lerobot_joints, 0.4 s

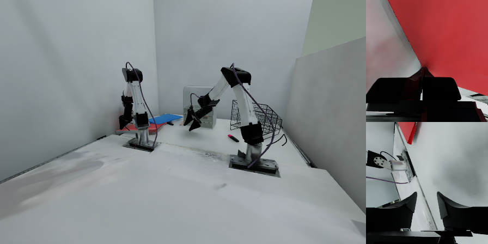R joints 43 114 69 -11 -45 16, 194 87 79, -26 77 -59, 58 -37 -73, 56. L joints 58 107 58 -28 -11 58, 151 613 19, -3 29 -96, -6 -96 -29, 0. Camera -700 -224 399, 89 34 -29, 36 -93 0
{"right_j1.pos": 43.0, "right_j2.pos": 114.5, "right_j3.pos": 68.7, "right_j4.pos": -10.7, "right_j5.pos": -45.3, "right_j6.pos": 16.4, "right_grip.pos": 62, "left_j1.pos": 58.0, "left_j2.pos": 107.0, "left_j3.pos": 58.1, "left_j4.pos": -27.7, "left_j5.pos": -11.2, "left_j6.pos": 57.6, "left_grip.pos": 0}

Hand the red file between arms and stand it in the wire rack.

{"right_j1.pos": 46.9, "right_j2.pos": 123.0, "right_j3.pos": 73.3, "right_j4.pos": 8.7, "right_j5.pos": -46.1, "right_j6.pos": 40.4, "right_grip.pos": 63, "left_j1.pos": 58.0, "left_j2.pos": 107.0, "left_j3.pos": 58.1, "left_j4.pos": -27.7, "left_j5.pos": -11.2, "left_j6.pos": 57.6, "left_grip.pos": 0}
